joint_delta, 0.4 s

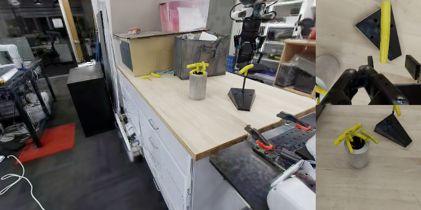R joints -17 -1 -1 -134 -1 135 -124, 483 -164 256, 2 -4 -100, -97 -26 -1, 55. Camera -100 568 448, 82 -33 -47, -40 -91 -7

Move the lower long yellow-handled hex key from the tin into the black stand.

R501493501503501478500501
